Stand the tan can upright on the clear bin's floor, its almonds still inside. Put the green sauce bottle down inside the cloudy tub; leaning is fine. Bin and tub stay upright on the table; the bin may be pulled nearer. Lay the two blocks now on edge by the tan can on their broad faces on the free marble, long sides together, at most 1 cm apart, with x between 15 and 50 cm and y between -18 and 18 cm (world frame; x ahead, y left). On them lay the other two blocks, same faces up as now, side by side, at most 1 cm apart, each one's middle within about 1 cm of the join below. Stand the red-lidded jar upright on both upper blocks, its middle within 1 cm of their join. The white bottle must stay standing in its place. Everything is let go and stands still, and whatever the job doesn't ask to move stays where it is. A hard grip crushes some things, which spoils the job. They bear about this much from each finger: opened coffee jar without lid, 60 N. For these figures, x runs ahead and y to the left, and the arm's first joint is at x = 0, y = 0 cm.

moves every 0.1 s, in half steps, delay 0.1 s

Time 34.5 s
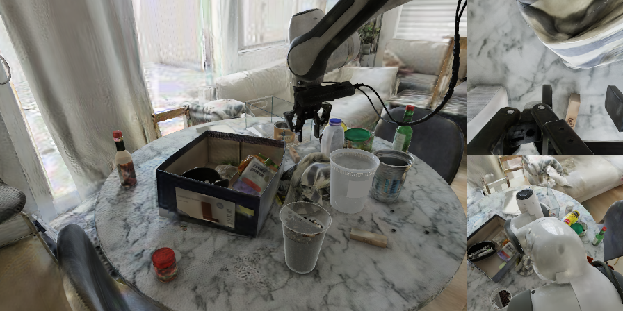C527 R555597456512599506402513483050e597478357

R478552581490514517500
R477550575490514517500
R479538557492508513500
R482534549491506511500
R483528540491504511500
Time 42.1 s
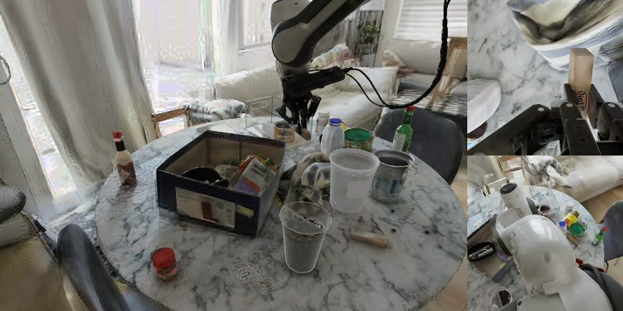C527 R549585445523597507407524471014e595472348

R534454385507484477490
R534460385509482477490
R534462387509482479490
R534468387510480481490
R534470387512480480490
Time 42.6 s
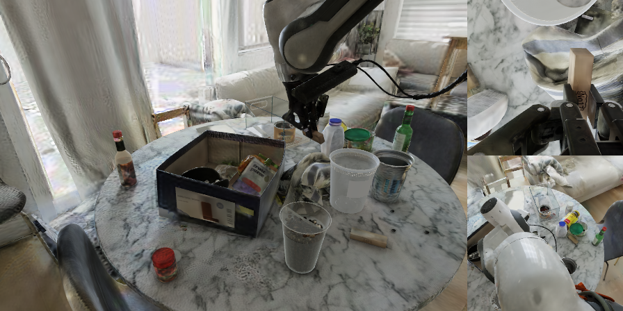C527 R552581427534593515417537459014e598464335

R533476389514478482490
R533480389514478484490
R531486391514478486490
R530492396517478488490
R530498400517476488490
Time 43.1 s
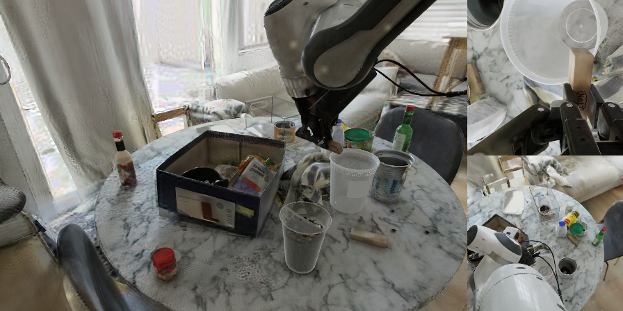C527 R555580410541588525429548449014e603458323

R530502402517476490490
R529508404517478492490
R529512408517478492490
R527518412517478494490
R526522414515478494490
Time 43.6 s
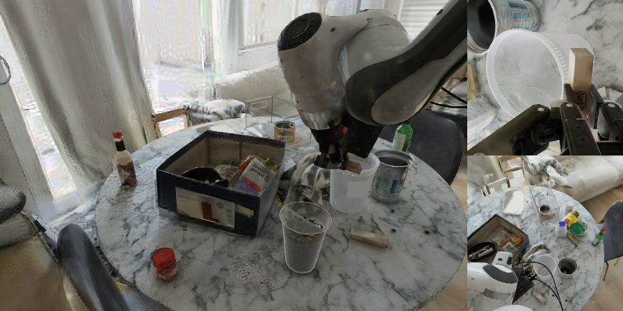C527 R560585390543581539444558441014e608456312

R524530420516480496490
R523534425516480498490
R520542433514480500490
R519546437512482501490
R517554445510484503490
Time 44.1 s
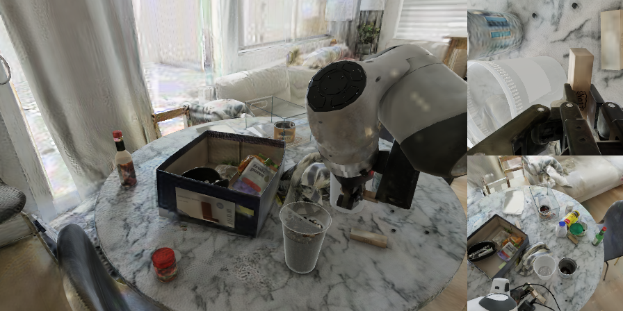C527 R564594377540578549455563437014e610455308

R514560452508484503490
R510572463507486505490
R507576471504488503490
R500558482502494504490
R497554494
